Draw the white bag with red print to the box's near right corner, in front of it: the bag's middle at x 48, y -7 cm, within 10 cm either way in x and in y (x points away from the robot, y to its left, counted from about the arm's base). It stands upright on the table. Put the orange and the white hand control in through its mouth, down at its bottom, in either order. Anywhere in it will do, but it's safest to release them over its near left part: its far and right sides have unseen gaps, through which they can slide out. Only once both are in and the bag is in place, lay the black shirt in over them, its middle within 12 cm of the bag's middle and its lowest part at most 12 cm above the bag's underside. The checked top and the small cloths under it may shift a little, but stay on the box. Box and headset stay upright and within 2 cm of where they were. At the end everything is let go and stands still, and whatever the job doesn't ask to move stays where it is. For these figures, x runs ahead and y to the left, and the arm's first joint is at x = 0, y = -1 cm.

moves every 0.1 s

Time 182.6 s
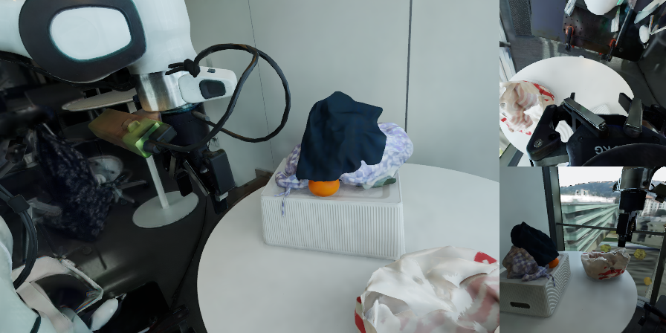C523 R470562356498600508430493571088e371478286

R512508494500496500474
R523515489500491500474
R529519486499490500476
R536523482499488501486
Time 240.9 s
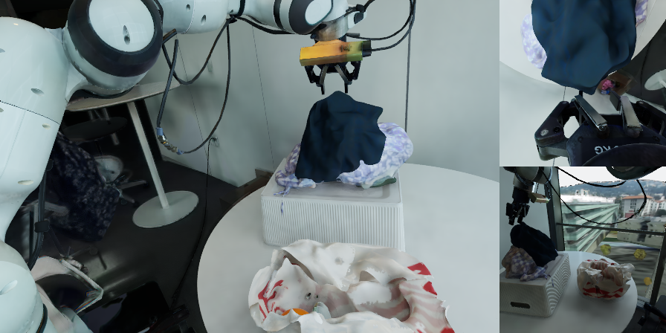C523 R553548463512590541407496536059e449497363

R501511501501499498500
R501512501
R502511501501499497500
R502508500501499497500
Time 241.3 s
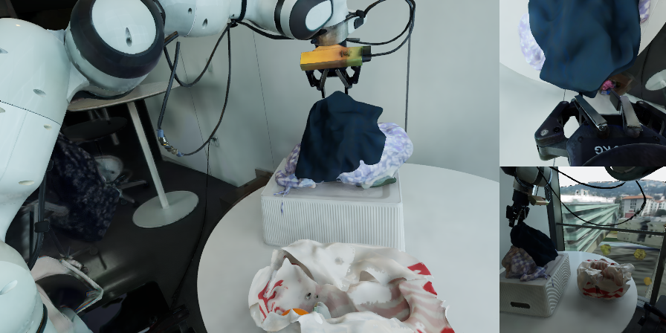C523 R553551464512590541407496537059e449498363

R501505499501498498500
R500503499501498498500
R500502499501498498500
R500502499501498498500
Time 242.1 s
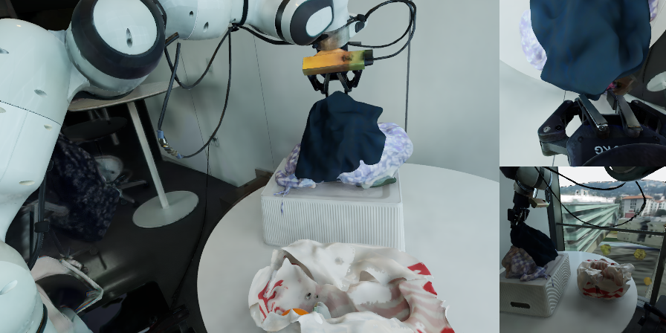C523 R554552464514590541407498536043e449498363

R495497499501500500460
R494497499501500501461
R495499499500500501470
R498502498500500501479
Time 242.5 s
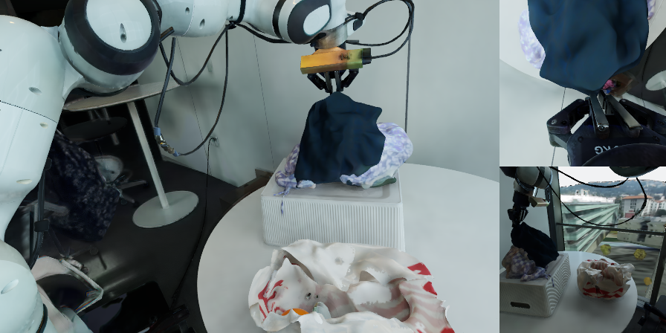C523 R553551464514589542406498535014e448496362

R500502498500500501485
R501502499500500500487
R502502500499500500488
R502502500499500500488
R502502500
R502502500
R502502500
R502502500
R502502500
R502502500
R502502500
R502502500
R502502500
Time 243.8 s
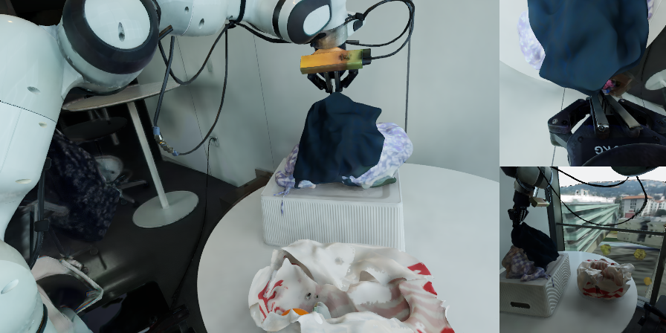C523 R552551463513589543406497535011e448496362

R502502500
R502502500
R502502500
R502502500
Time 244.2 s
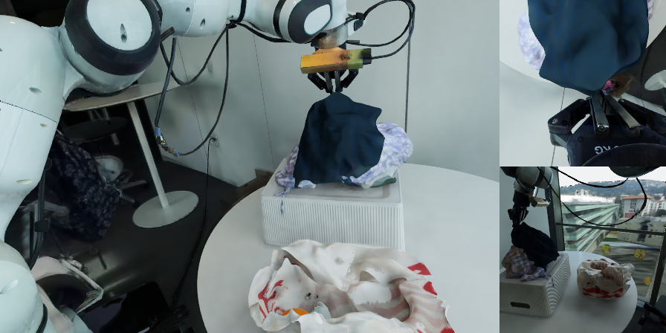C523 R553551464513590542406497535011e448496362

R502502500
R502502500
R501502499
R501502499
R501502499500501499540
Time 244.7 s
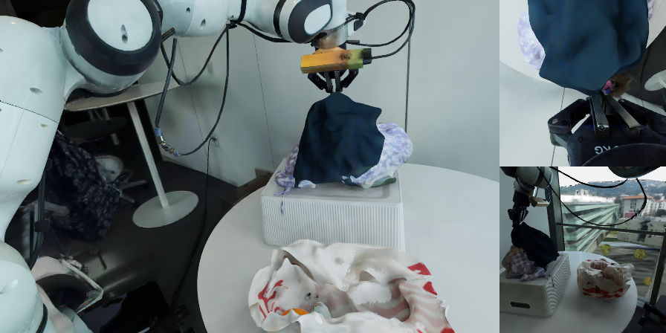C523 R553551464513590542406497535011e449497363

R501502499500501499540
R501502499500500499540
R501501499500500499539
R501500499500500499531
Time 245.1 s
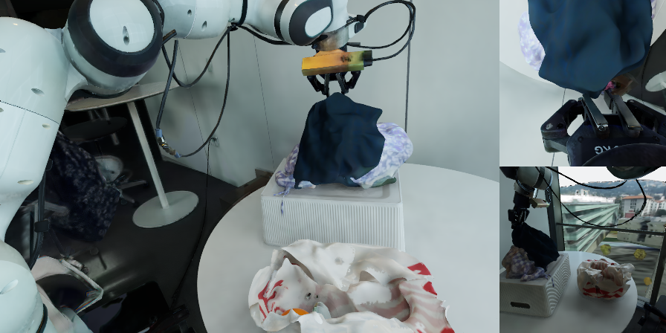C523 R553553463513590541406498535041e449497363

R499496500501500500522
R498492501502500500514
R497490501502500500505
R497489501
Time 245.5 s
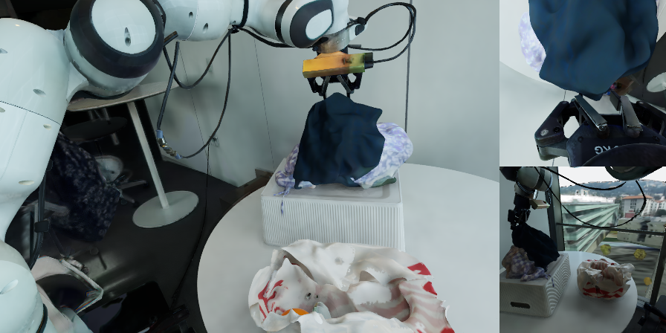C523 R554554463514590541407498535059e449497363

R496490501
R496492501
R496495501
R496499501
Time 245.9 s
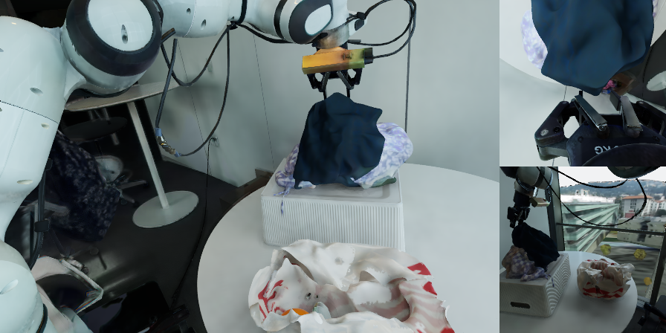C523 R554551463515590542407499535059e449497363

R496502501
R496503500
R495490497499500501500
R495476493498499501500
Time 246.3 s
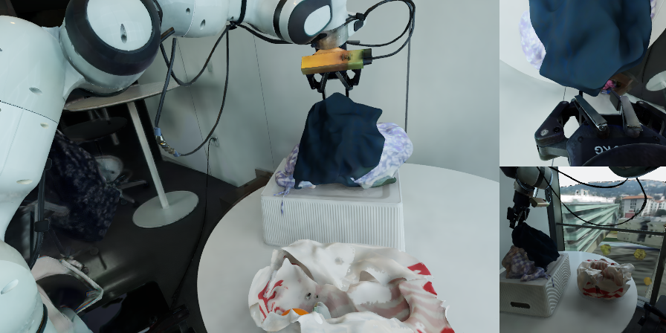C523 R553551463514590542406498535059e448496362

R493462489497499501500
R493454485496499501500
R498464487496500501500
R502479490497501500500
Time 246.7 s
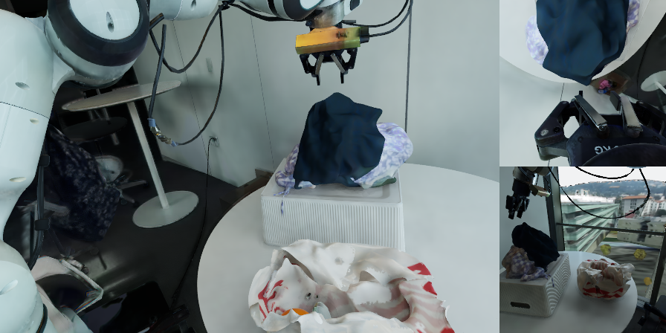C523 R549539461511590542406497533059e447493360

R506494494497502500500
R507502496497502500500
R507504497497502500500
R508503498497502499500
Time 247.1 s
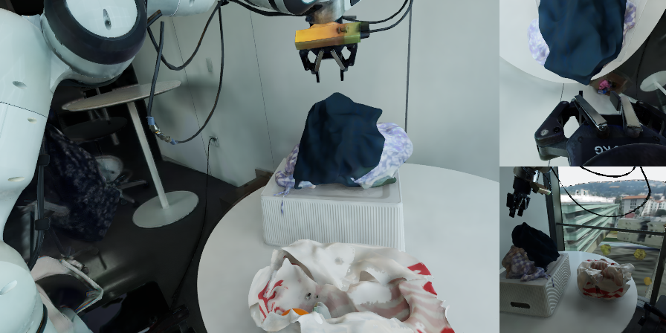C523 R549538459511591541406496533059e447492359

R508502499
R507501501
R505500502
R503499502
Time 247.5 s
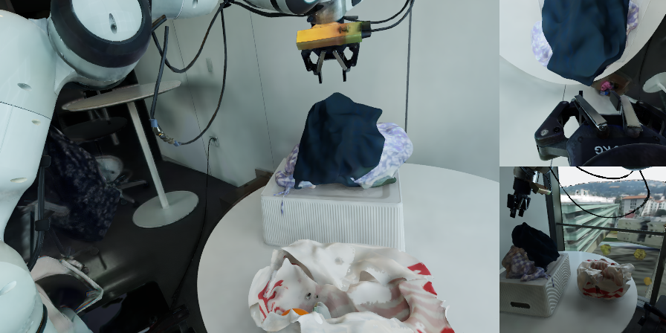C523 R551539459512591539406498534059e448493360

R502499501
hold
hold
hold
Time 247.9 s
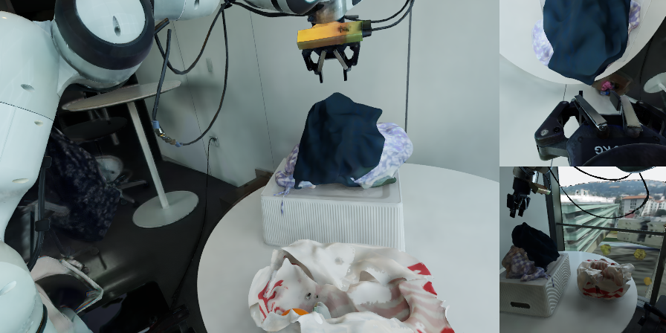C523 R551539460513591539406498534059e448494360

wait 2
R499509500
R499518501
R499525502
R500527503501501500500
R499524504
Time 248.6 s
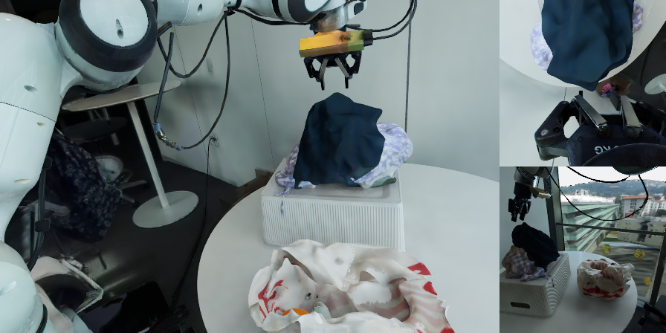C523 R552545459512592538407498535059e449495361

R498516504
R496512505
R496509505
R496510505
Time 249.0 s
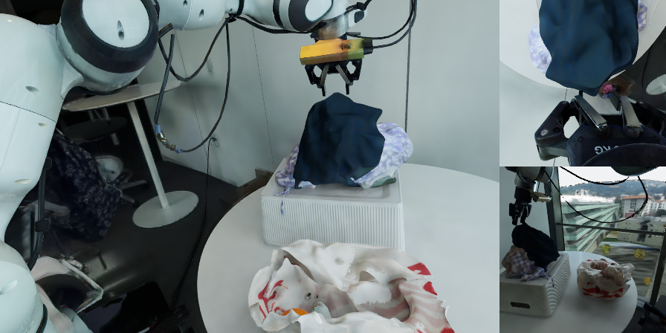C523 R552548459512592537407498536060e449496362

R496511505
R496512505
R496512505
R496509504
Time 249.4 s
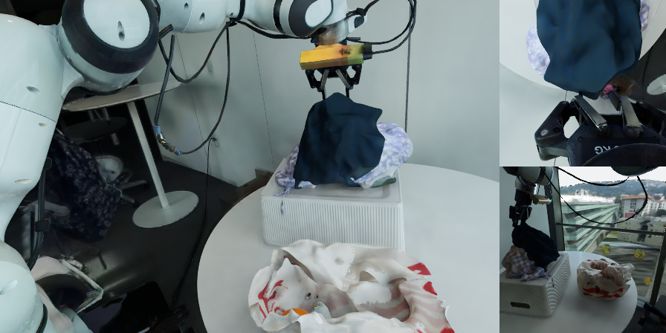C523 R552551460512592537407498537060e448496362

R496506504503499499500
R496503504503499499500
R496502504503499499500
R496501504503499499500
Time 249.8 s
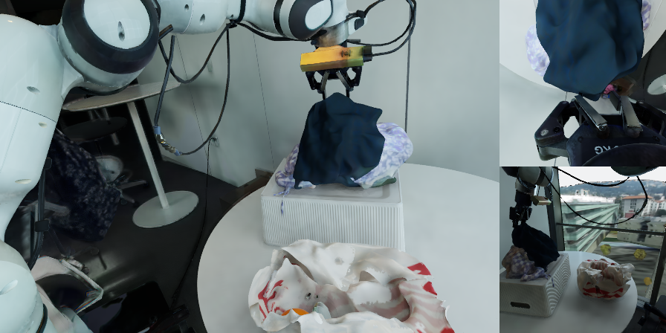C523 R553552460513592537407498537060e448496362

R496501504503499500500
R495501503502499500460
R495500501502499500460
R495498500502499501460
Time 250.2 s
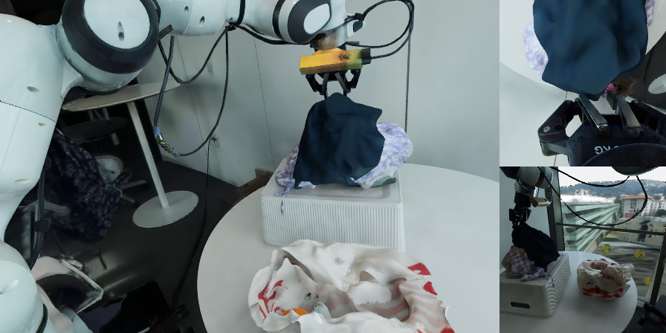C523 R553553461514591539407499537043e448495362

R495498498501499501460
R496499498500499501461
R497501498500499501470
R499503498499500501479
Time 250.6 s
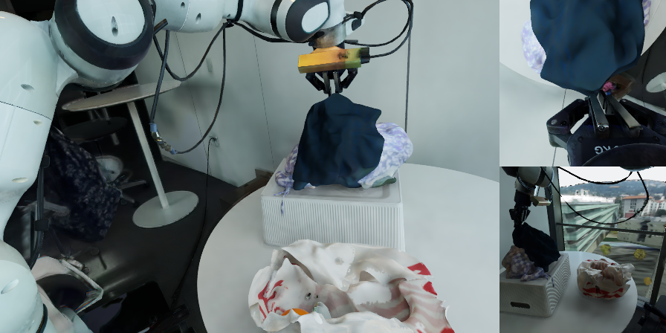C523 R551551461513591540407498536015e447494361

R501503499499500501484
R501503499499500500486
R501503499499500500486
R501503499499500500487
R501503499
R501503499
R501503499
R501503499
R501503499
R501503499
R501503499
R501503499
R501503499
R501503499
R501503499
R501503499
R501503499
R501503499
R501503499
R501503499
R501503499
R500494498
R499486497
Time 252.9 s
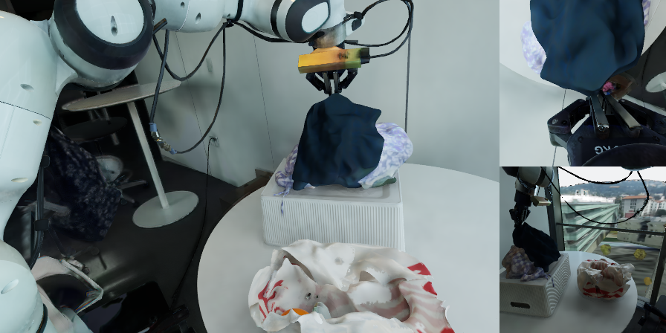C523 R551551461513591540407497536012e447494361

R498478496
R497470495
R498462495
R498454497
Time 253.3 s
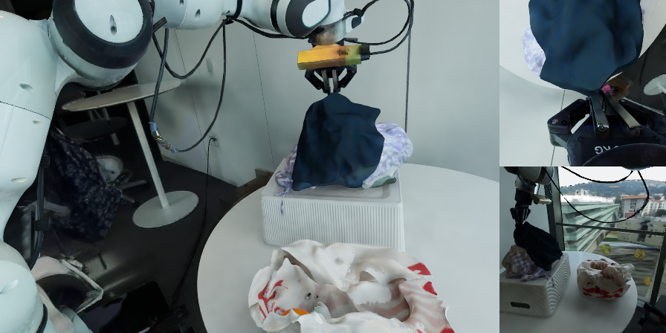C523 R550550459511592538406497535012e447493361

R499456499502502498490
R500463500503502498490
R502471501502503498490
R502476501502503498490
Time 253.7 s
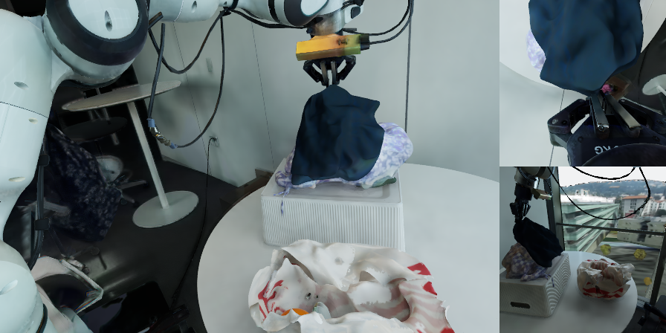C523 R549545458510592538406497534012e447492360

R503478502502503498490
R503477502502503498490
R502479502502502499490
R501485501
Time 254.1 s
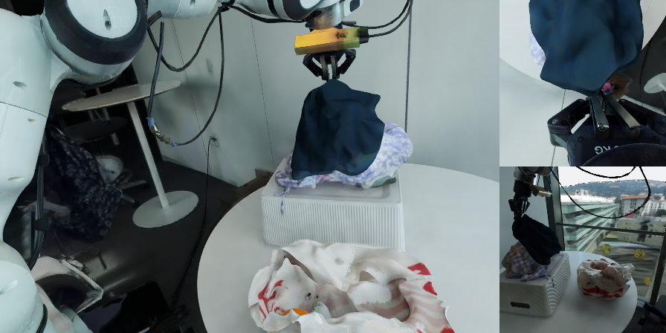C523 R550541459512591539406498535012e447492359

R500492500
hold
R500503500
R500503501
R500503501
R500503501
R501503501
R501503501
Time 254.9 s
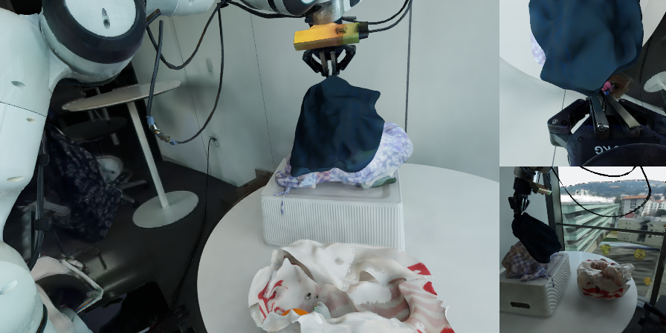C523 R549539459512591539407497536012e447492359

R501502501
hold
hold
hold
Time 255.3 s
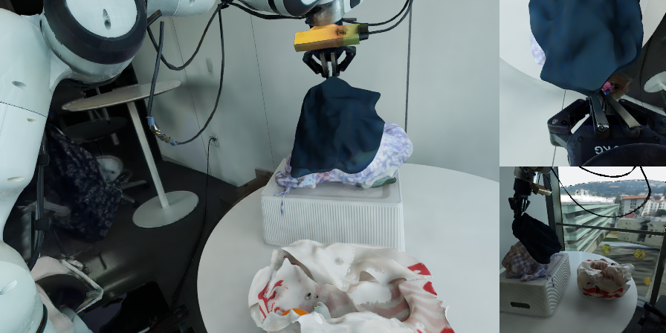C523 R550540458512591539407497536012e447491359

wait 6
R498494487501501500490
R495489473500502500490
R492486466
R487483456500503501490
R483483450500503502490
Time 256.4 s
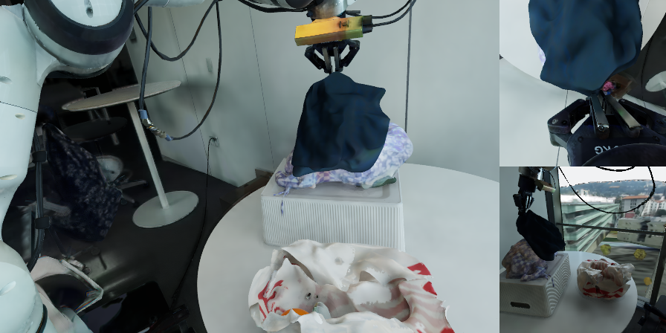C523 R550536452513591539408497538012e445487355

R482486450500503502490
R480491448500503502490
R479495446500503502490
R478497446500503502490
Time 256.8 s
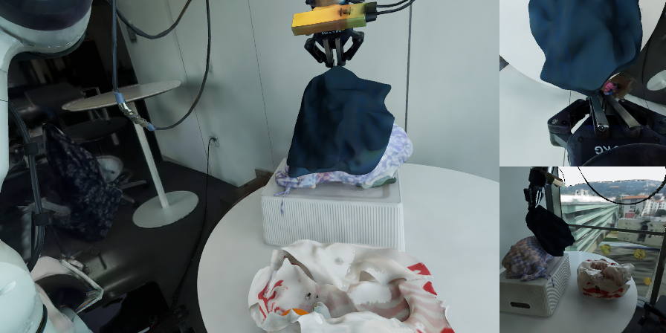C523 R548531439513592537409496542012e439479347

R477501444500503502490
R476503443501502502490
R476505443501502502490
R478506455
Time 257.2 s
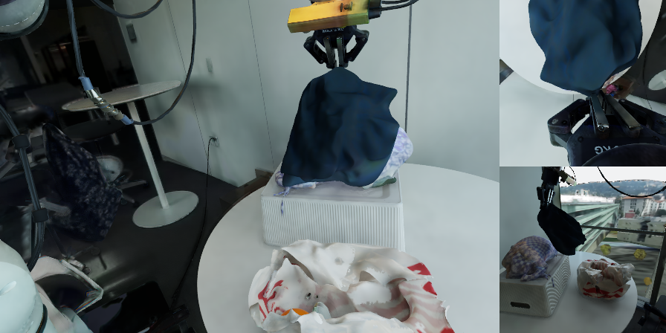C523 R545530425513592536411495545012e434473338

R478507455501501501490
R478507453501501501490
R479508448501502501490
R481507457
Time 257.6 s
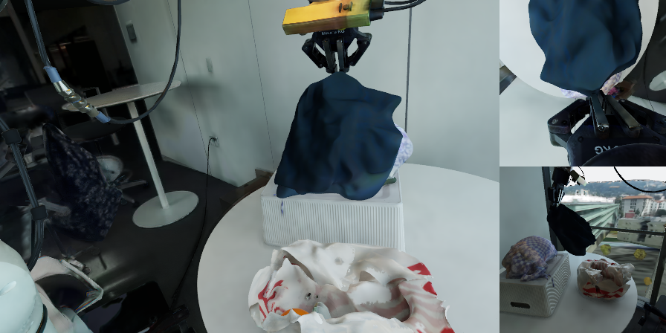C523 R542531413513593535412494548012e429469330

R480509456502502501490
R480513455
R480516450501502501490
R482514458
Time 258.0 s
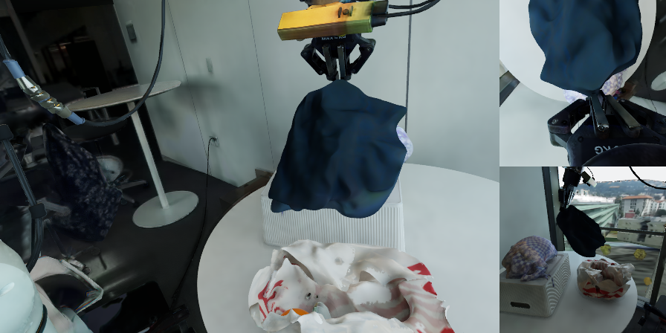C523 R540533401513593535414494550012e424467323

R481518459502501501490
R481523460502501501490
R481529457502502501490
R483525464
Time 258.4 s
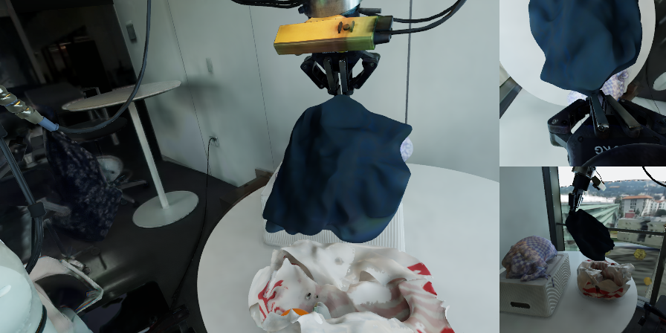C523 R537539391513593534415493553012e421466317

R483528466502501501490
R483531467502501501490
R483535466502502501490
R484531470
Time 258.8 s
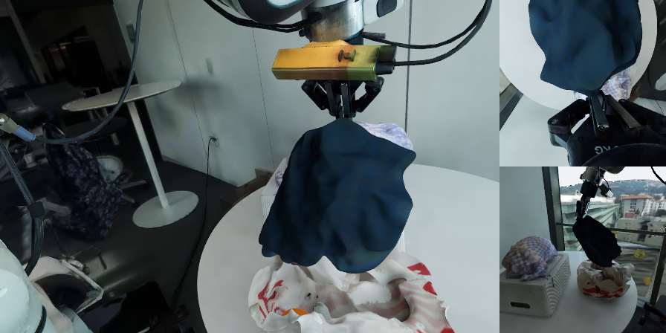C523 R535547382513593534417491555012e419465313

R485528473
R485524477502500501490
R486521479
R487519482502500500490
